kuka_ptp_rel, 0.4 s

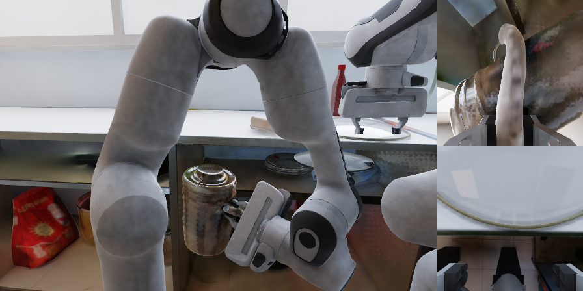R joints 0 -41 1 -147 -1 104 45, 329 -273 698, -2 -2 -100, 2 -100 2, 78. L joints -59 21 -18 -146 51 67 -7, 211 102 504, 56 81 16, -35 41 -84, 19. Camera -387 71 839, 96 11 -26, 11 -99 0

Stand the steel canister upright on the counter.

L: PTP_REL {A1 -0.51, A2 -20.78, A3 -0.40, A4 -3.99, A5 -1.17, A6 -8.85, A7 15.77}
L: GRIP(0.0)
